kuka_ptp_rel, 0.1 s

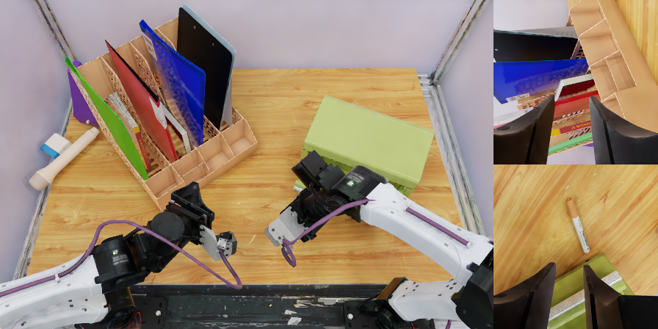R joints 44 74 58 -54 -11 -88, 207 -111 133, 11 37 -92, 70 63 34, 30. L joints -63 41 25 -8 -29 73, 219 129 194, 80 -49 -35, -35 10 -93, 35. Camera -167 7 972, 51 1 -86, 2 -100 -1

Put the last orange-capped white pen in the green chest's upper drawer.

R: PTP_REL {A1 1.03, A2 2.09, A3 -0.50, A4 1.88, A5 2.02, A6 -2.07}
R: GRIP(30.3)
L: GRIP(34.2)
